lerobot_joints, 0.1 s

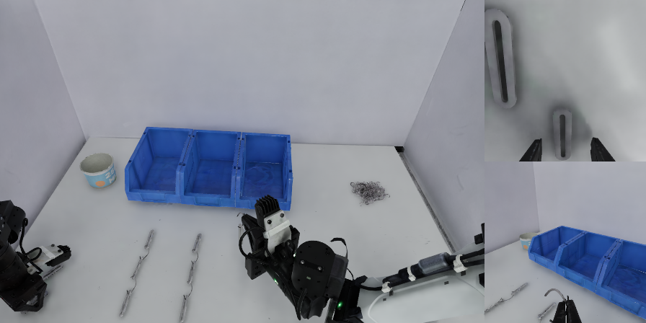R joints 67 101 42 58 33 0, 263 -9 216, 83 56 -2, 56 -83 1, 3. L joints 15 85 37 -43 0 46, 196 452 20, -2 0 -100, -53 -85 1, 42. Camera -133 0 706, 76 1 -65, 2 -100 2
{"right_j1.pos": 67.1, "right_j2.pos": 101.1, "right_j3.pos": 41.7, "right_j4.pos": 58.2, "right_j5.pos": 33.1, "right_j6.pos": -0.3, "right_grip.pos": 3, "left_j1.pos": 14.8, "left_j2.pos": 85.2, "left_j3.pos": 37.0, "left_j4.pos": -42.7, "left_j5.pos": 0.2, "left_j6.pos": 46.4, "left_grip.pos": 45}

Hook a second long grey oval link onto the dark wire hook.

{"right_j1.pos": 67.1, "right_j2.pos": 101.1, "right_j3.pos": 41.7, "right_j4.pos": 58.2, "right_j5.pos": 33.1, "right_j6.pos": -0.3, "right_grip.pos": 3, "left_j1.pos": 14.8, "left_j2.pos": 86.6, "left_j3.pos": 36.1, "left_j4.pos": -39.7, "left_j5.pos": 0.1, "left_j6.pos": 46.5, "left_grip.pos": 45}
